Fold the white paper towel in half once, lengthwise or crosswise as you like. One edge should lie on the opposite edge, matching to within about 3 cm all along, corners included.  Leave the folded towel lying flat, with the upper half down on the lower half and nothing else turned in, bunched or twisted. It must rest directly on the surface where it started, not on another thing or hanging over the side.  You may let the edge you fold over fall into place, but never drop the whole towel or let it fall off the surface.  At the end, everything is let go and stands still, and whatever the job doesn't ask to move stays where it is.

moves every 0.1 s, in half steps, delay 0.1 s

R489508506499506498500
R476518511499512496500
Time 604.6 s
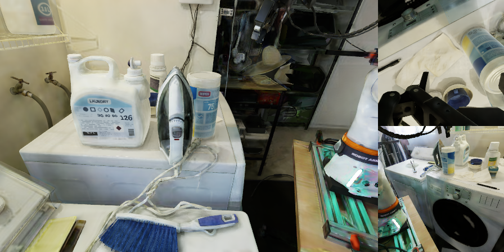C528 R556513416472596500452486413084e680457362

R445542526496528491485
R413562540495542486485
R385580556494552482475
R370590569494556479485
R360596577496556478474
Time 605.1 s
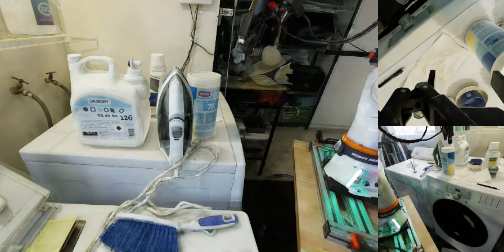C528 R545524419480598501433487427061e666453367

R360598579494556479482
R360600577496552481485
R363600574494550482495
R367602572495548484492
R369604568496546485500
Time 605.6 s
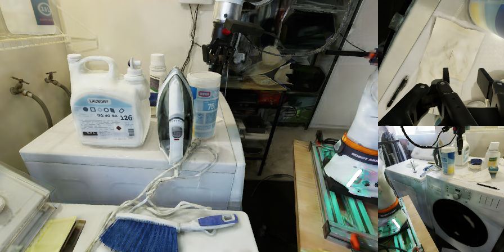C528 R524544429493600501412495453038e637452381

R382594563496538488495
R392584556498532491500
R416558545498524494500
R436536535500516497500
R457512522502510499500
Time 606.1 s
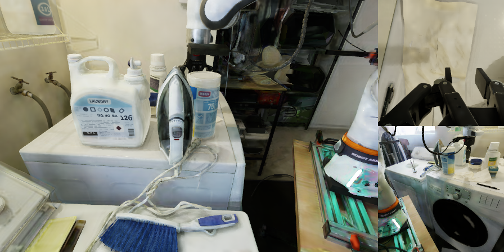C528 R508561437500600499404500471033e616459393

R474496515502506499500
R484488509
R491486504
R495488504
R497492502
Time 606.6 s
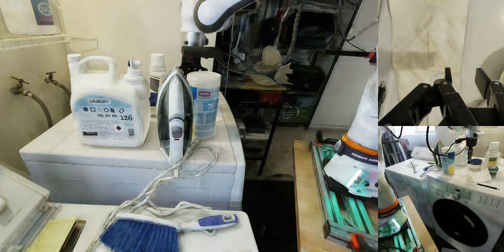C528 R505562439499600499404499473033e613462396

R497494502
R498496504
R500500503
hold
hold
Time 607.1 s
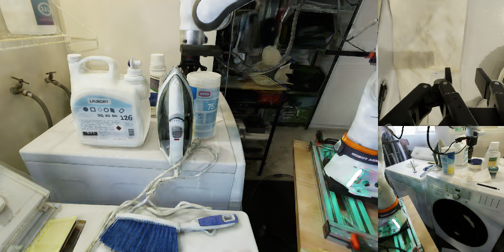C528 R505561439500600500404500473033e612462396

hold
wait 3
R494522512500504500500
R488546521500506500500
R481582532501508502500
R473608540501508502500
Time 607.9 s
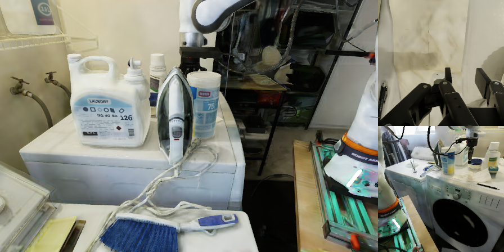C528 R505565440502600499403502475033e610464398

R473618537501504504500
R474616532
R480588523
R482558516
R486532511
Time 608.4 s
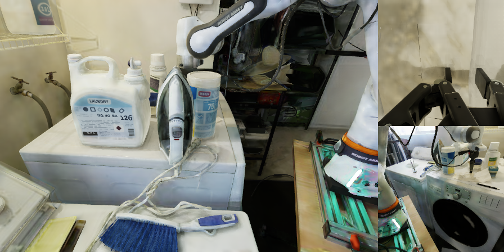C528 R503585444502600498403502477033e603470402

R487516510504500505500
R489510508504500505500
R490510507504500505500
R490510507504500505500
R490510507504500505500
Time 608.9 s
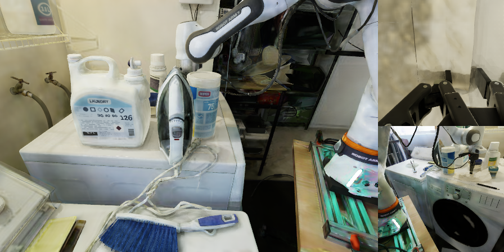C528 R502586444502600498403502477033e602471403

R490510507504500505467
R490510507504500505467
R494510505502500503471
R498512501501500502480
R504514499502500499490
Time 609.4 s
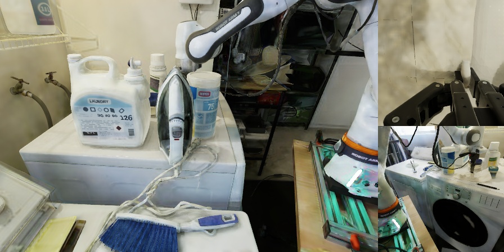C528 R501586445500600500403500477009e602471403

R504512499502500499492
R504512499500500500492
R504510499500500500492
R504510499
R504510499
R504510499
R504510499
R504510499
R504510499
R504510499
R504510499
R504510499
R504510499
R504510499
R504510499
R504510499
R504510499
R504510499
R504510499
R504510499
R504504499
R504498499
R503480500
R503464500
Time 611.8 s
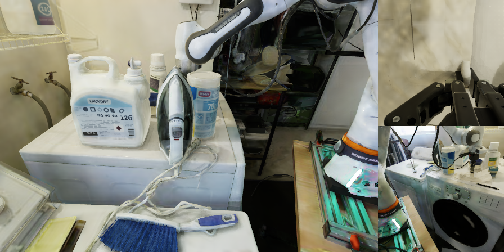C528 R501586445500600500403500477009e602471403

R503444500498500504492
R504428499498500507492
R512412499495500514492
R519404496493500520492
R535404497486498535492
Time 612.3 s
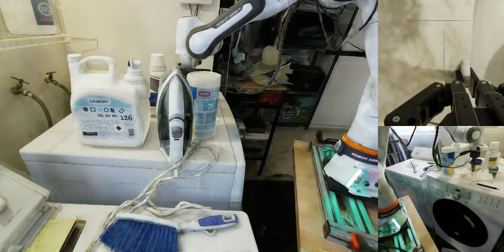C528 R498578447493600500402493479009e606468402

R549412496483496548492
R561432492479494563492
R567452493485496556492
R568468487486496558492
R564476485489496553492
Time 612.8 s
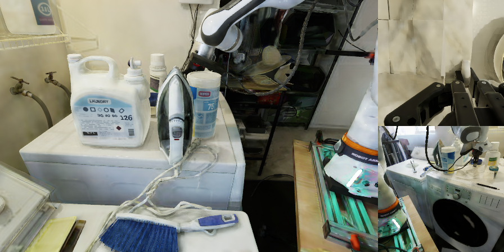C528 R503571450459590487411457483009e617461400

R557482483489496556492
R549480489495496546492
R546482491494496552492
R533476491497496542492
R526474488496496538492
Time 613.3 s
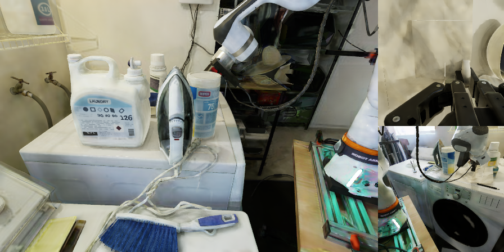C528 R510573450436575483426434487009e622458399

R521470484496494535492
R510464480497494527492
R506460481500494520492
R500458480501494514492
R498458477500494513492
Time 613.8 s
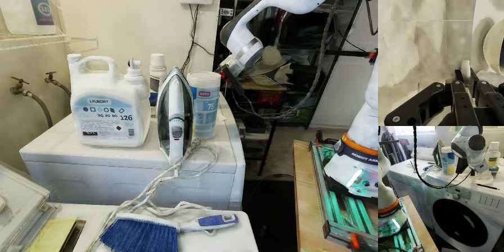C528 R513574451429568482433427488009e624457399

R499458478500494510492
R500460480500494510492
R502466483502496509492
R504476489500498507492
R505488494
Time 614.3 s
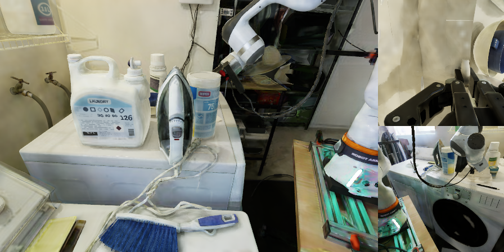C528 R512569449426564481437424487009e625456398

hold
R498504501
R497506502
R494506502
R495506504
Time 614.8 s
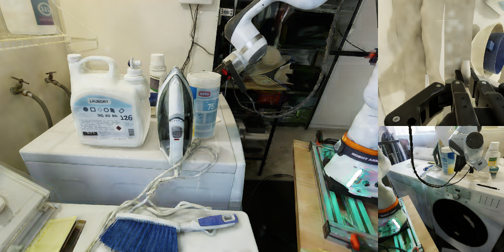C528 R513568448426564480437423487009e627456396

R495506504
R495506504
R495506504
R495504504
R495502504
R494500505
R494498505
R494498505
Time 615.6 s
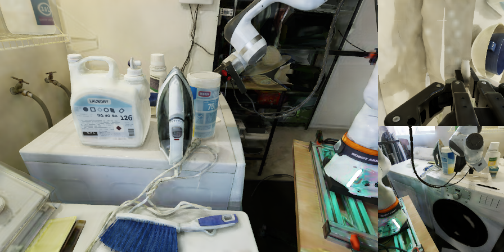C528 R513569448426564480437423487009e626456397

R495498504
hold
hold
hold
hold
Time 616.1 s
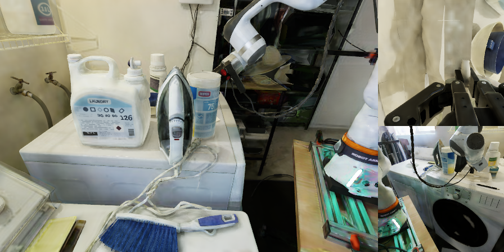C528 R512569449426564480438423487009e626456397

hold
R510500503
R518500504
R530502507500500503492
R542504509
R546506505498498504492
R546506501496498505492
R535502497
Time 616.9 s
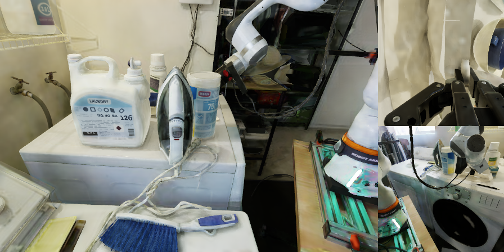C528 R516570451425563481438422487009e627456398

R526498491
R519494488
R515492486
R515492486
R516492488
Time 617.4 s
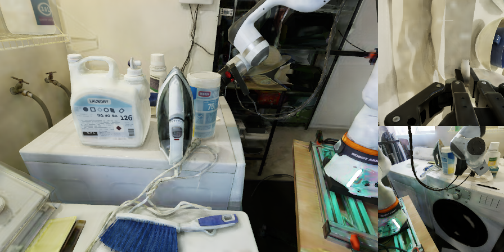C528 R517571451424562480439422487009e627456398

R516492491
R514492492
R509492496
R505496496
hold
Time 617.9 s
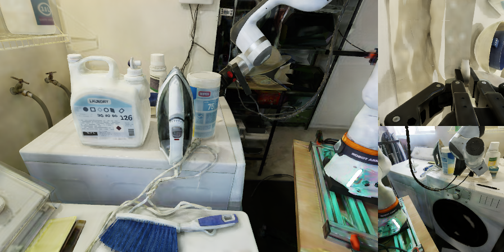C528 R519570450424561479440421487009e628455397

hold
R497502502
R497502502
R497502502
R497502502
R497502502
R497502502
R497502502
R497502502
R504502505497500512492
R509502506494500525492
R526510511490500540492
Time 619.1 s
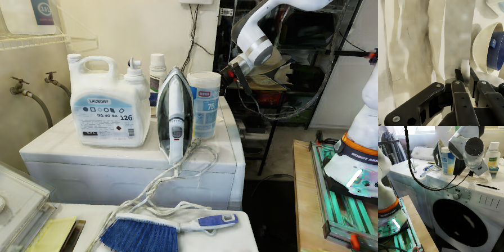C528 R519568450420555478446417489009e629456398

R539520516487500547492
R545530517489500543492
R544538515492502536492
R532534509495500524492
R520528500495500514492
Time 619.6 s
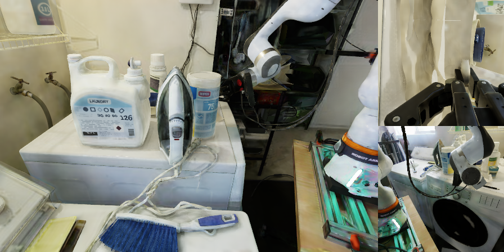C528 R527573453409533476467406495009e629458405

R508518497498498507492
R501508494
R498504494
R499504496
R500504497
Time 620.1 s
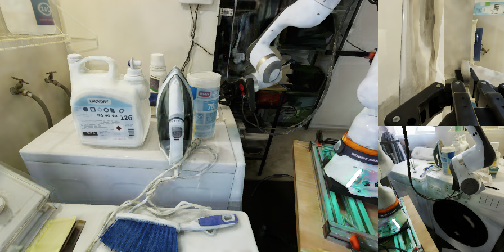C528 R528574453408530475470405495009e628459409

R500504497
R500504497
R500504497
R500504497
R500504497
R500504497
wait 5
R500502500
R503506500500500497492
R506514501501500494492
R508520501503500490492
R512528503504500485492
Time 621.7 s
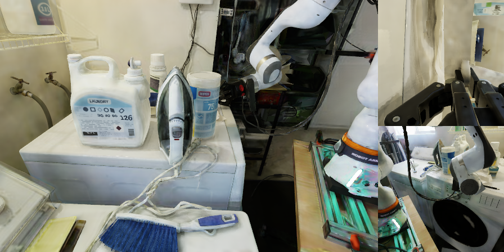C528 R528575453408531475469405496009e628459409

R515532504506500478492
R519532506509500468492
R522528503510498460492
R520520503510500460492
R522520503509500458492
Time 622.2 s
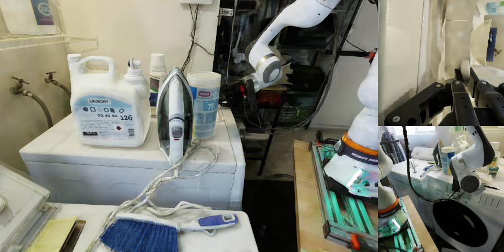C528 R530578454412542476459409492009e628459407

R517520502506502468492
R517520502505502476492
R514520502502502483492
R514520502502500486492
R516520501502500486492
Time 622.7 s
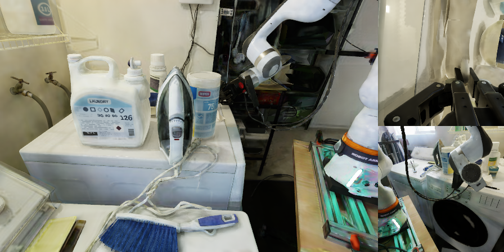C528 R531578454416549478452413490009e629457403

R514520502502500486492
R513518500502500489492
R510518500502502489492
R509516498501502492492
R509516498501500492492
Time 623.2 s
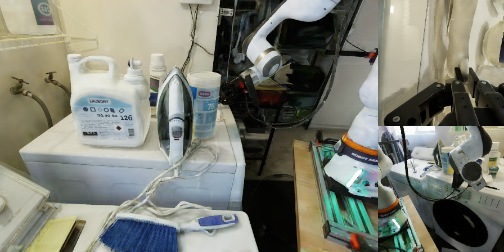C528 R532579454417552478449414489009e629457403

R509516498501500492492
R509516498500500493492
R506516498500500493492
R506514498501500494492
R506514498
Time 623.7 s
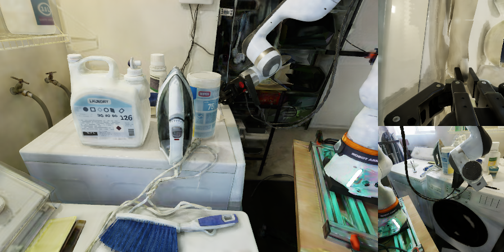C528 R532579454418552478449415489009e629457403

R506514498
R505514496
R505514496
R502508496
R496496501
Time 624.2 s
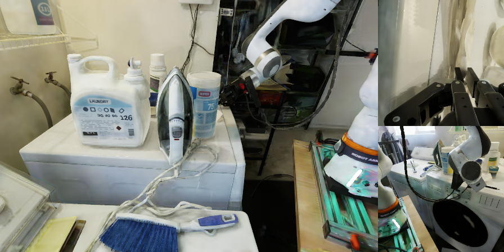C528 R533582453420555478446417489009e629457403

R495490506
R495488506
R495488506
R495488506
R496490505
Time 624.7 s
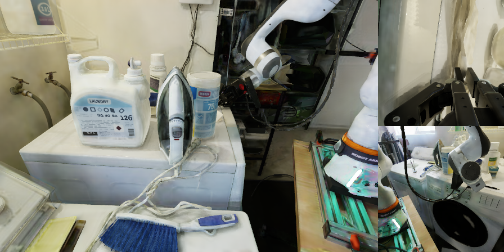C528 R533582454419555478446417489009e628457403

R498492504
R500494500
R502496499
R500496497
R500496497
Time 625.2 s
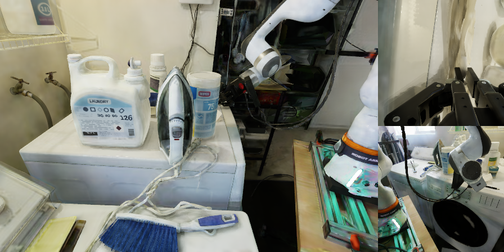C528 R532581454419555478446416489009e629457403

R500496497
R500496497
R500498497
hold
hold
hold
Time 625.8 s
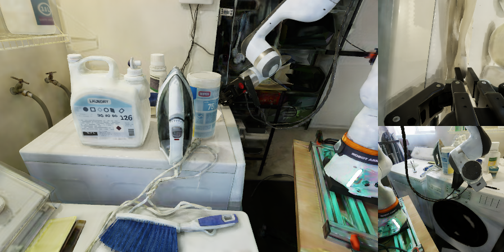C528 R532581454419554478447416489009e629457403

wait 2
R503502498500500500516
R503502498500500500516
R503502498500500500516
R502500499500500500506
hold
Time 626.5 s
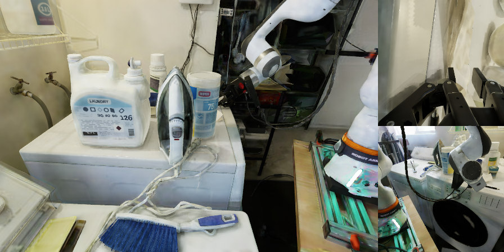C528 R532581454419554478447416489025e629457403

hold
hold
hold
hold
hold
